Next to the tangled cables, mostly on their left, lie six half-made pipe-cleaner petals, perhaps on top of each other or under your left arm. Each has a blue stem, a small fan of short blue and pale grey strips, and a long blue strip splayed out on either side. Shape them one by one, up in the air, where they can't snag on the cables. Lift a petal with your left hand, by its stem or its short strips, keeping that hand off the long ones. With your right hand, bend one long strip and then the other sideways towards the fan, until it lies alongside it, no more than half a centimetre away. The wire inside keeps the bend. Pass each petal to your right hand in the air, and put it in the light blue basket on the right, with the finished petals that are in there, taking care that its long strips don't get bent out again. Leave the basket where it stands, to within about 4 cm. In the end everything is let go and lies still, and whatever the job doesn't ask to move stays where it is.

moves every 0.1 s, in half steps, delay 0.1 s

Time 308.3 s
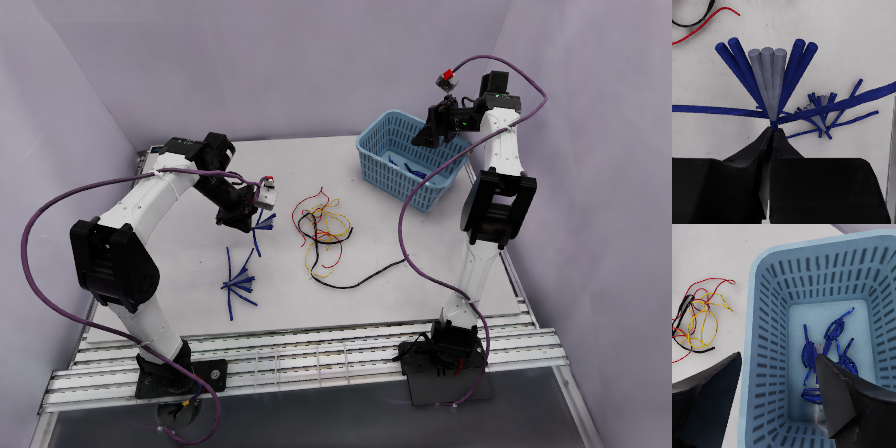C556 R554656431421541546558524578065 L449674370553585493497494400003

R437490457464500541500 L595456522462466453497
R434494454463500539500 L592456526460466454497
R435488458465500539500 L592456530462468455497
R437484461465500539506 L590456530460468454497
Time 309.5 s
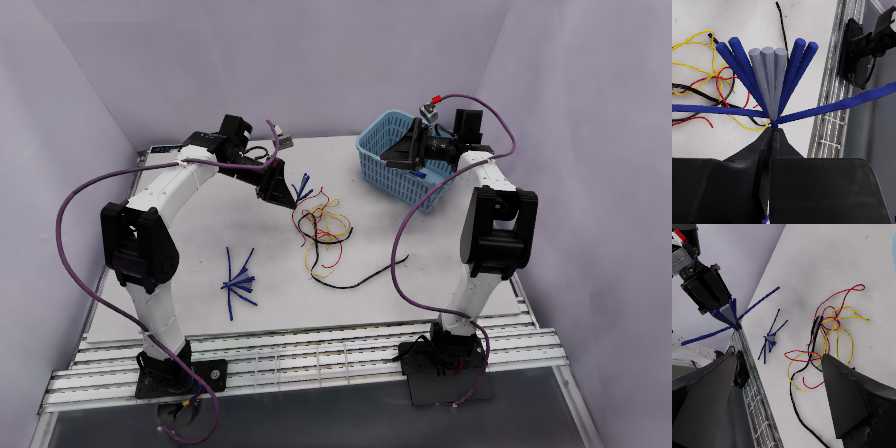C556 R529654408407515534531582548074 L477663381589546496529439426003

R452476478473500530505 L570452528459478456497
R455476480476502528506 L568438530466480455497
R459480481476502528500 L566420530472480453497
R463482485478504526500 L562410527474482454497
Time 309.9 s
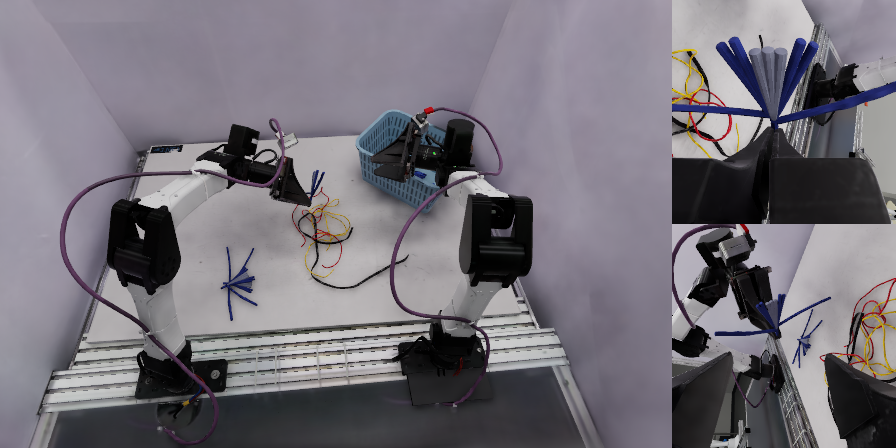C556 R522653402405506531518592536080 L485665385594533501529419450003

R465482489480504522500 L560406525476484456497
R468482493482506521500 L554406523481486458497
R472484496484508519500 L547418520485486463497
R480486504487510515500 L533440517490490473497
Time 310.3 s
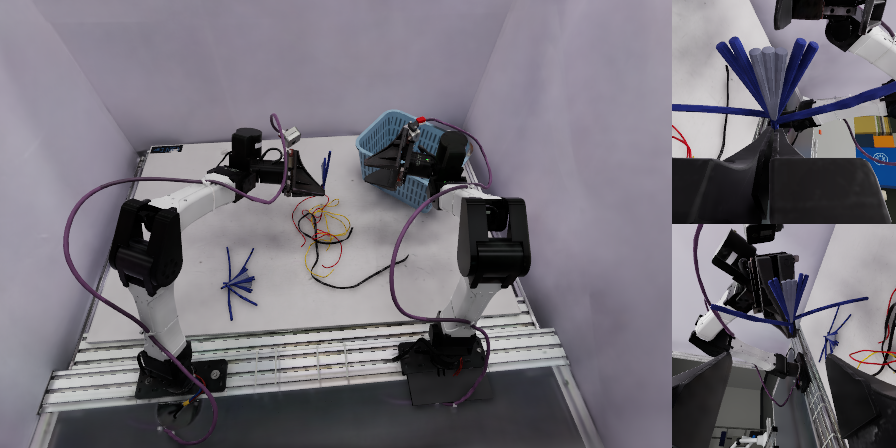C556 R517651397404500528508596527081 L493659389598518507519407468003

R483490507489510513500 L527454518492490477497
R483492511489510513500 L525464518494490481497
R483496511489510511500 L525474518493490483497
R487498513489510509500 L521488514497494488497
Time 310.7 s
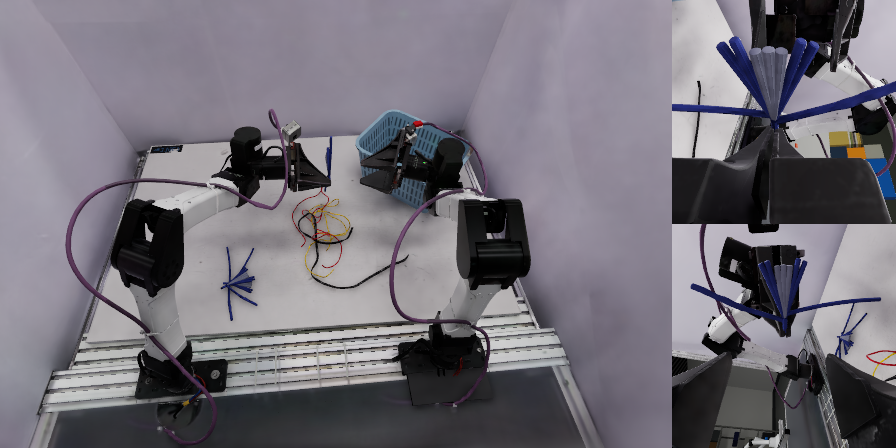C556 R514650394404496528503597523081 L496652390599509512511404476003

R489498515489512509500 L519492514497494490497
R489500513489512509500 L519498516495494490497
R485500511489510511500 L521500518493492489497
R485500513489510511500 L521502516495494490497
